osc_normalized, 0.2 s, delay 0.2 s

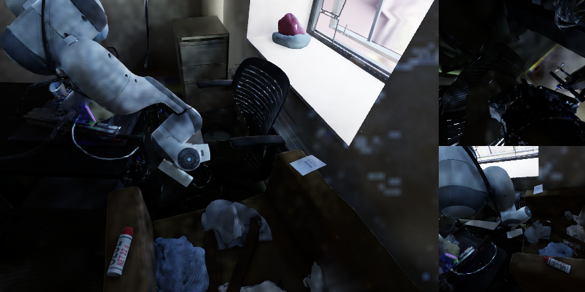R 353 -57 138, -20 74 -65, -80 26 54, 0. Camera 541 -798 868, -3 73 -68, 100 5 0

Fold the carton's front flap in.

[-0.012, 0.057, -0.048, 0.000, 0.000, 0.000, 1.00]
